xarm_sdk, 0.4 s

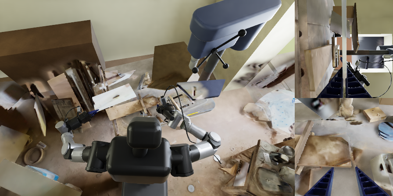R 464 -129 86, 73 37 -57, 44 -90 -1, 41. L 378 369 113, 63 -78 0, 1 0 100, 6. Camera -139 -45 1315, 47 2 -88, 3 -100 0
right.set_servo_cartesian([463.8, -128.7, 85.5, -179.1, -55.1, 25.5])
right.set_gripper_position(336)
left.set_servo_cartesian([377.5, 368.8, 113.1, 90.1, 0.3, 38.9])
left.set_gripper_position(47)

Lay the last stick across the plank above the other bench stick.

right.set_servo_cartesian([476.9, -195.0, 86.2, -179.6, -56.0, 27.6])
right.set_gripper_position(341)
left.set_servo_cartesian([377.5, 368.8, 113.1, 90.1, 0.4, 38.9])
left.set_gripper_position(0)
